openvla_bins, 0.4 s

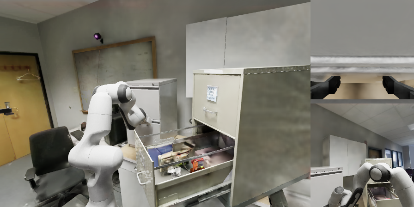R -109 194 1343, 32 63 71, 89 6 -46, 77. Camera 783, -5 -97 -23

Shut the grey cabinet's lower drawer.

120 120 112 128 128 128 255
